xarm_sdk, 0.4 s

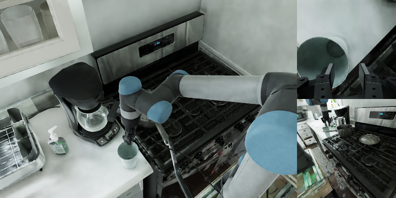R 393 279 159, -7 9 -99, 64 -76 -12, 34. Camera -59 516 991, 53 -38 -75, -58 -81 0
arm.set_servo_cartesian([393.3, 279.1, 159.2, -173.3, -0.1, 39.8])
arm.set_gripper_position(343)

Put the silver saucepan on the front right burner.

arm.set_servo_cartesian([403.0, 261.2, 164.6, -176.0, -0.5, 41.0])
arm.set_gripper_position(341)
